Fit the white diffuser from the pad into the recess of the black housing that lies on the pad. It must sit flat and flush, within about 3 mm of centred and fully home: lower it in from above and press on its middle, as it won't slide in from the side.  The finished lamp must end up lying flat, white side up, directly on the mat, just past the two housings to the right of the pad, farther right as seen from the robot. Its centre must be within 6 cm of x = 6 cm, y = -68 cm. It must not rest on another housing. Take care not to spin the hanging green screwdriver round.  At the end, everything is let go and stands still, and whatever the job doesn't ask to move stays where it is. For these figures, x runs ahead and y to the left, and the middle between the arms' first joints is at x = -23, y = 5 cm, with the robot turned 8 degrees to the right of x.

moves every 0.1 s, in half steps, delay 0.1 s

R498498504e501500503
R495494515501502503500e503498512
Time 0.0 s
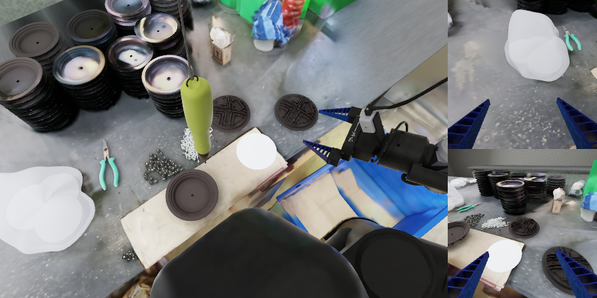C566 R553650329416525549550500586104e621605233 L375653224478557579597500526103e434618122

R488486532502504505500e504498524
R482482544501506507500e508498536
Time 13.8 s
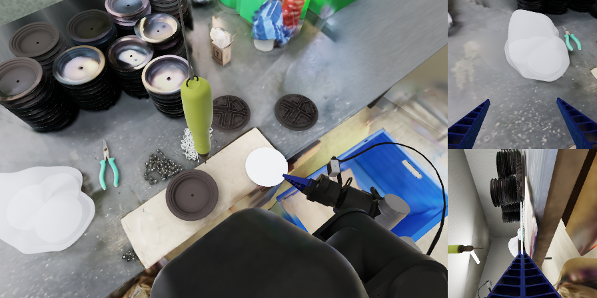C566 R539684307411503546503600498002e604649222 L375653224478557579597500526103e434618122

R439428483497466488499
R459456488499480493499
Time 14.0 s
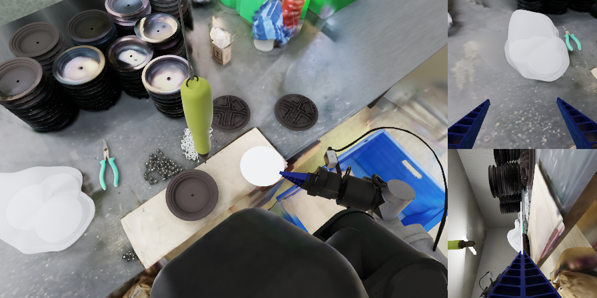C566 R534677306407509535508600496002e609644226 L375653224478557579597500526103e434618122

R487486494503494499499
hold
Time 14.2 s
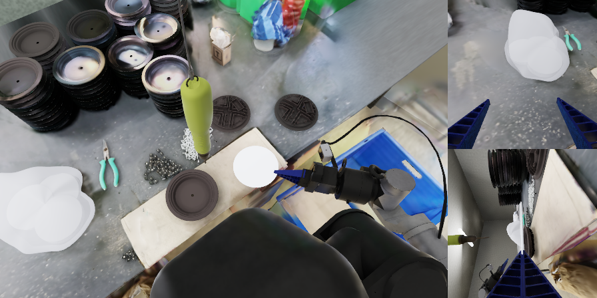C566 R531673305405511530510599497002e612641229 L375653224478557579597500526103e434618122

hold
R496498498
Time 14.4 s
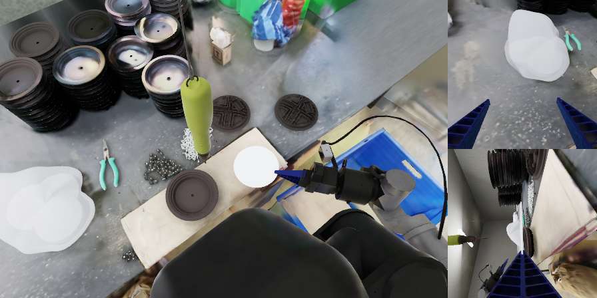C566 R531673305405511530510599497002e612641228 L375653224478557579597500526103e434618122

R496498498
hold
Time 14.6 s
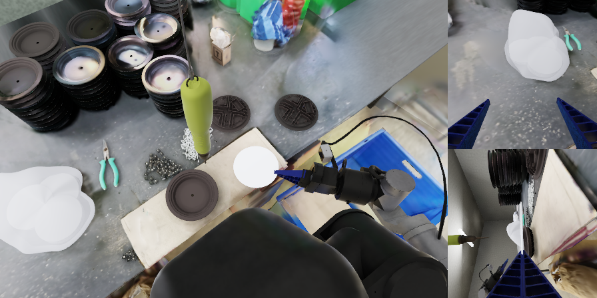C566 R531673305405510530510599497002e612641228 L375653224478557579597500526103e434618122

hold
hold
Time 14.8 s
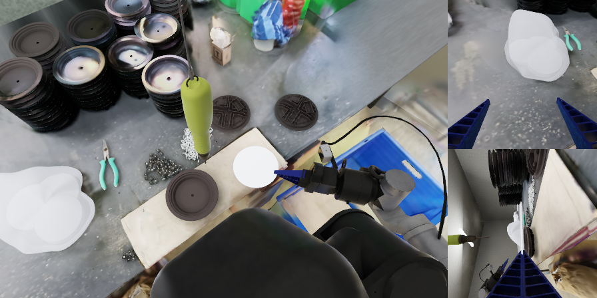C566 R531673305405510530510599497002e612641229 L375653224478557579597500526103e434618122

R484502497498496499499e503500508
R442506491494488495499e507508532
R395504480492476494499e508518563
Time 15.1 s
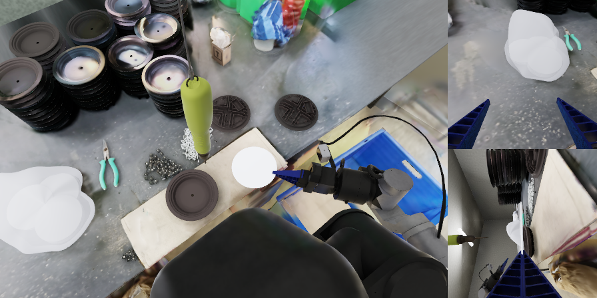C566 R528674304405512528511599496002e613641231 L375653224478557579597500526103e434618122

R364494466494468493499e508524589
R354484453499468493499e502520602
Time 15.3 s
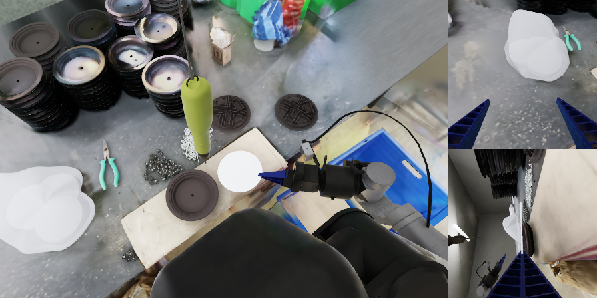C566 R516675302403516518515599493002e614643238 L375653224478557579597500526103e434618122

R363468444504470495499e497514602
R387458439505474498499e494508594
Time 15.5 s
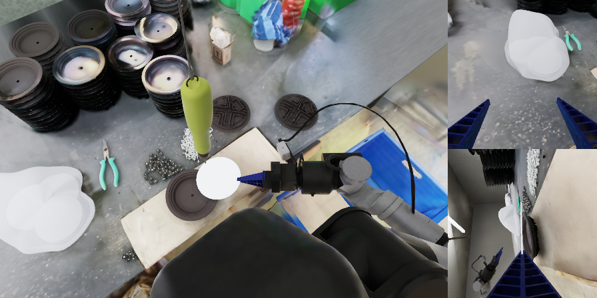C566 R502674298402519508519598495002e614645248 L375653224478557579597500526103e434618122

R416458448506480501499e492500575
R450470464505488502499e494498548
